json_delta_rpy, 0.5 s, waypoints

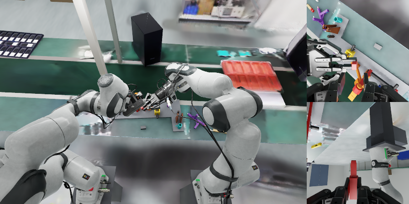R 395 63 258, -53 75 -39, -82 -57 1, 16. L 375 99 330, 23 -29 -93, -51 77 -38, 38. Camera -132 6 1185, 53 0 -85, 4 -100 2

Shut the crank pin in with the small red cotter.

{"right": {"position": {"x": -0.4, "y": -0.2, "z": 0.1}, "grip": 0.00}, "left": {"position": {"x": -3.3, "y": -5.6, "z": 0.1}, "rotation": {"roll": -1.6, "pitch": 0.8, "yaw": 0.5}, "grip": 0.43}}
